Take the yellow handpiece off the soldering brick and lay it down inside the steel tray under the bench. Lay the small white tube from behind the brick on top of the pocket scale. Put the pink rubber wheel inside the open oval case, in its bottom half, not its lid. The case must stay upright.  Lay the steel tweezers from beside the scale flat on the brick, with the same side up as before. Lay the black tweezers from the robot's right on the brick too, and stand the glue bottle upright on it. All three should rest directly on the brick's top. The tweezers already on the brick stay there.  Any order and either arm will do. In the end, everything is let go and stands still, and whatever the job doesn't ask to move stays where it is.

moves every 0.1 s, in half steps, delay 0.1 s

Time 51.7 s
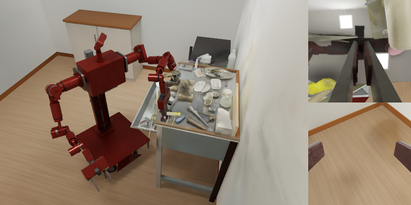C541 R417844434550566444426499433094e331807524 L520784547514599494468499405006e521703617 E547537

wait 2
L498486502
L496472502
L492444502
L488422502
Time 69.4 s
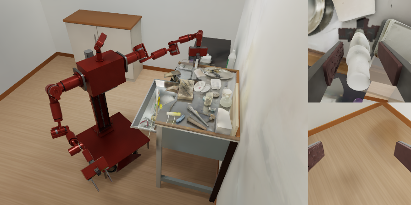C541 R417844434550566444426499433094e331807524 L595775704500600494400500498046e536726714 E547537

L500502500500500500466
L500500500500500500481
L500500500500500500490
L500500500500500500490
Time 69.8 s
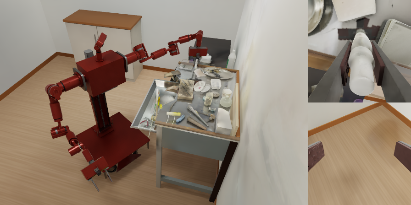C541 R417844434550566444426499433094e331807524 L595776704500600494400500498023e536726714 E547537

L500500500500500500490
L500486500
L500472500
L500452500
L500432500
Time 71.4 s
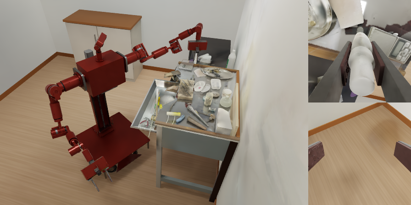C541 R417844434550566444426499433094e331807524 L593757697503600495400503502023e539717706 E547537

L527454314502540482490e521456438
L501462266502550484490e523450420
L459484241502556490490e519450406
L411510241502558500490e515456400
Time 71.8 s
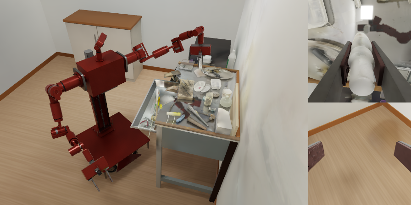C541 R418844434551566444426499432094e331807524 L593749649512599492408514536023e542709692 E547537

L371534266502554508490e509462396
L343550304504548514490e503470400
L342556356508540518490e497478412
L367550408508530516490e495486430
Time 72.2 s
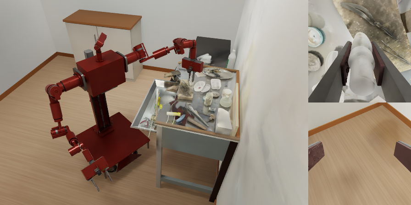C541 R417844434550566444426499433094e331807524 L562758605500600493426505567023e543702673 E547537

L419532453506518510490e495494460
L470512484502506504490e498498484
L494502496
hold
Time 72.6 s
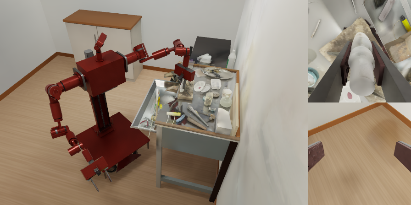C541 R416844434550566444426499433094e331807525 L552762599495600496432500573023e543701665 E547537

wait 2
L500512502
L500524502
L502530502
L502524502
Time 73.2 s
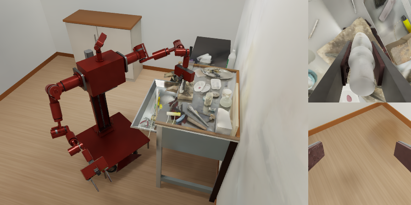C541 R416844434550566444426499433094e331807525 L552766599495600496432500573023e544702666 E547537

L500516502
L500510500
L500504498500500500519
L500502500502500500519
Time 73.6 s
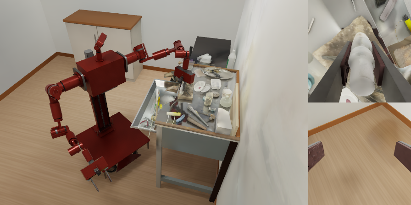C541 R416844434550566444426499433094e331807525 L552768599495600496432500573032e544704666 E547537

L500502500502500500509
hold
hold
hold
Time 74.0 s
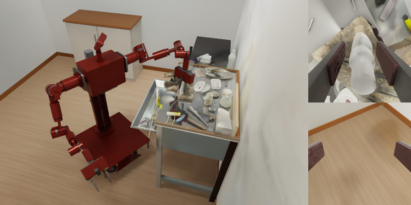C541 R416844434550566444426499433094e331807525 L552769599495600496432500573041e544703666 E547537

L500486502
L502470502
L502440502
L502414502
L502410500
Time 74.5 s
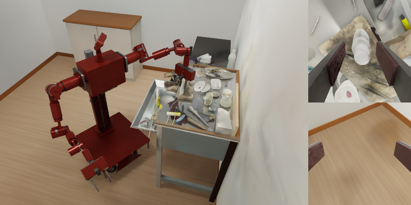C541 R416844434550566444426499433094e331807525 L553757600495600496431499573041e542699665 E547537

L502418502
L502454502
L500490500
hold
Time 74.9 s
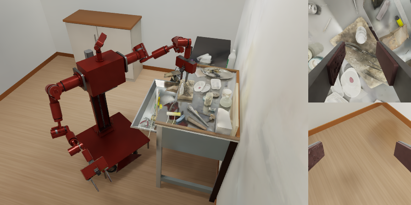C541 R416844434550566444426499433094e331807525 L553746600496600496431500573041e540693663 E547537

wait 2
L514504506496494500500e504508512
L550514523488476504500e515526540
L595532552482454508500e523550572
L626550584478438508500e524568598
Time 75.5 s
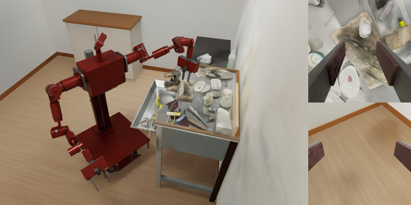C541 R416844434550566444426499433094e331807525 L563749605494599488420503560041e542699671 E547537

L636566617478428508500e514578614
L633578643480426510500e502582618
L611580652484430510500e490576606
L577570632490444506500e484560584
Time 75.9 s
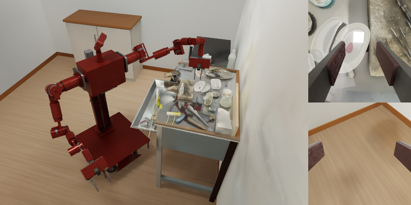C541 R416844434550566444426499433094e331807524 L591765634499596471400502509041e544713692 E547537

L544546587494466504500e487538552
L515518534498488502500e494514518
L502502506
hold
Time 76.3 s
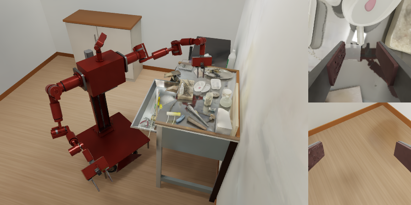C541 R418844434551566444426499432094e331807524 L597771646502595469400500493041e541720702 E547537

hold
hold
L500512496500498500490
L500522492500496500490
L500528490
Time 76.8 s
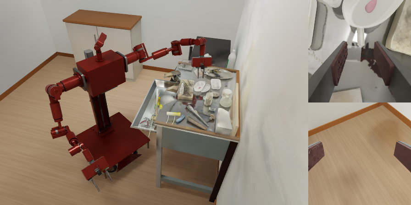C541 R418844434551566444426499432094e331807524 L597772645503595469400500492033e541720702 E547537

L500526490500496500500
L500526490500494500500
L500528490
L500522492500498500500
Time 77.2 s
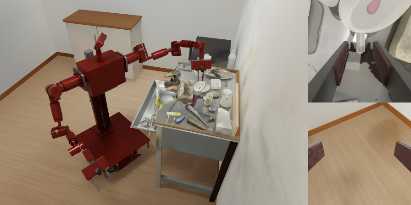C541 R418844434551566444426499432094e331807524 L597778643504595469401500489032e541722703 E547537

L502520492
L502524492
L500518494
L500512498
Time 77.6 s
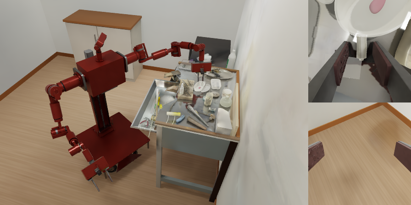C541 R418844434551566444426499432094e331807524 L597782641504595469401500488032e541723703 E547537

L500510498
L500506498500500500474
L500502500500500500474
L500500500500500500489
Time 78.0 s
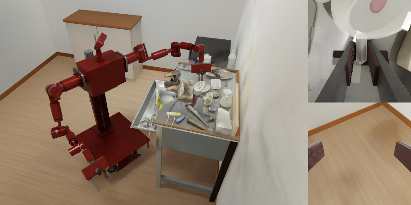C541 R418844434551566444426499432094e331807524 L597783641504595469401500489012e541724703 E547537

L500500500500500500494
L500500500500498500494
L500500500500500500494
L498488506
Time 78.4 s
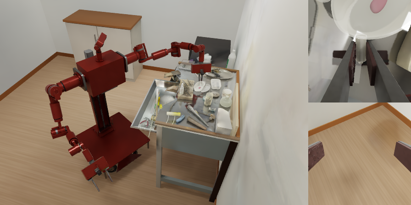C541 R418844434551566444426499432094e331807524 L597783641504595469401500488012e541723703 E547537

L498474510
L498442518
L498416526
L500448514
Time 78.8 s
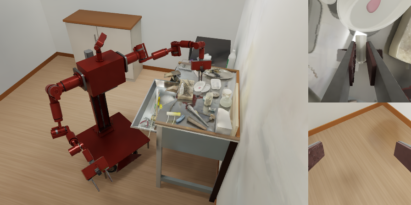C541 R417844434550566444426499433094e331807524 L596773645503595469401500488012e541722703 E547537

L500488502
hold
hold
L496500514500494502490e496506510
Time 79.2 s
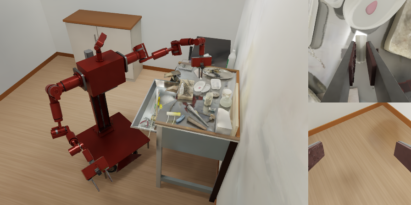C541 R417844434550566444426499433094e331807524 L596771645504595468401500488012e540721704 E547537

L489496556500484502490e485522538
L478496608500470502490e467544570
L469498649500456502490e448562591
L458500675500446502490e432572595
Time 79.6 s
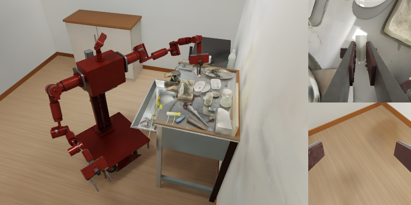C541 R416844434550566444426499433094e331807525 L592770664508595470405498468012e534729714 E547537

L446504685500440498490e420580590
L440510673502440496490e417576574
L445510637500448498490e433558551
L462510587500466500490e457538529
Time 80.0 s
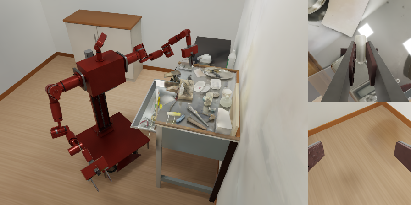C541 R417844434550566444426499433094e331807524 L580771701521595477427499431012e520742730 E547537

L485504532500488500490e484514510
L498500504
hold
hold
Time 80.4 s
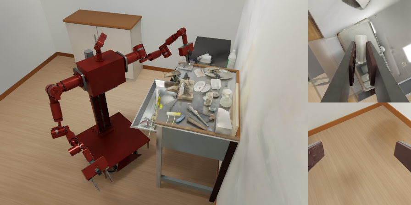C541 R418844434551566444426499432094e331807524 L577772706522595478432499427012e515746733 E547537

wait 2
L500512500
L500526500
L500528500
L500522502
L500516502
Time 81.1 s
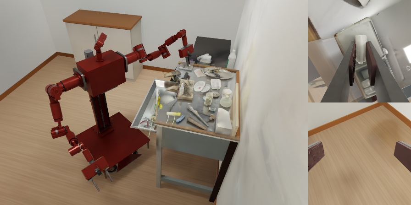C541 R418844434550566444426499433094e331807524 L578776705522595478432499427012e513747734 E547537

L500512500
L500506500500500500514
L500502500500500500514
L500500500500500500507
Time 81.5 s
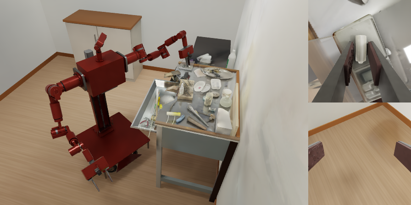C541 R418844434550566444426499433094e331807524 L578778705522595478432499427025e512748735 E547537

hold
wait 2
L500482500
L500464500
L484436504500500500516
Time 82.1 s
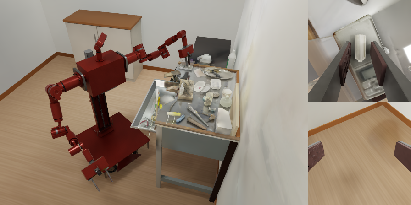C541 R418844434550566444426499433094e331807524 L578775705522595478431499427025e515746733 E547537

L470410508500500500516
L460408511500500498505
L450418513
L470454506
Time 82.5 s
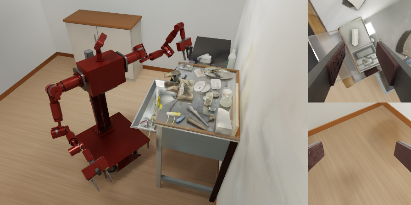C541 R417844434550566444426499433094e331807524 L569756708523595478431500427041e522743729 E547537

L496490500
hold
hold
hold
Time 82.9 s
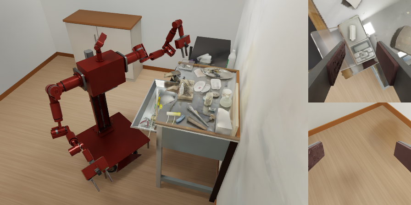C541 R417844434550566444426499433094e331807524 L568754708523595478431500428041e524741727 E547537

hold
hold
hold
hold
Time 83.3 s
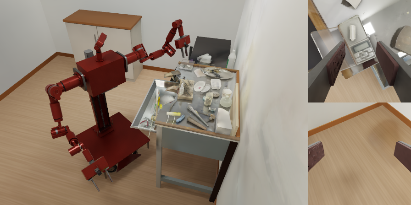C541 R417844434550566444426499433094e331807524 L568754708523595478431500428041e524741727 E547537

hold
hold
hold
hold
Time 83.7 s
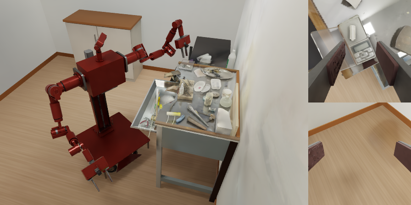C541 R417844434550566444426499433094e331807524 L568754708523595478431500428041e524741727 E547537

hold
hold
hold
hold
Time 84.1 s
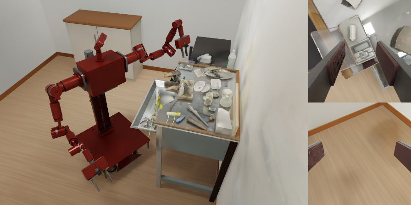C541 R417844434550566444426499433094e331807524 L568754708523595478431500428041e524741727 E547537

done
